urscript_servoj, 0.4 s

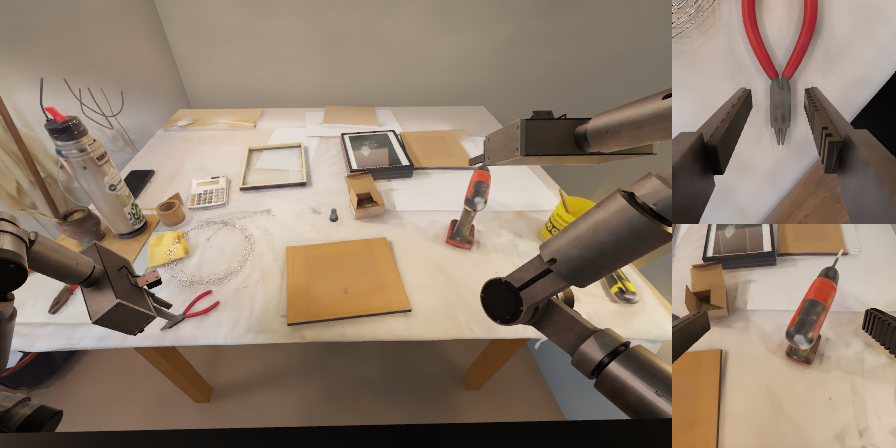R joints 166 -110 -74 -112 -33 130 -28, 580 -290 300, 76 0 -65, 0 -100 0, 92. L joints -113 -71 110 -136 -44 126 -1, 453 340 40, 20 -22 -95, -76 -65 0, 31. Torso joints 618. Base. Head 0 45. Camera 144 4 573, 72 -1 -69, -2 -100 -1
servoj([2.8920, -1.9245, -1.2997, -1.9623, -0.5726, 2.2639, -0.4906]) # right
rq_move(0) # right
servoj([-1.9725, -1.2348, 1.9226, -2.3664, -0.7676, 2.2016, -0.0231]) # left
rq_move(168) # left
set_torso([0.618])
set_base([0.000, 0.000, 0.0000])
set_head([-0.0003, 0.7859])

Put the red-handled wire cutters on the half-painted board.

servoj([-1.9564, -1.2348, 1.9312, -2.3679, -0.7502, 2.1887, -0.0203]) # left
rq_move(172) # left
set_base([0.000, 0.000, 0.0003])
set_head([-0.0001, 0.7838])
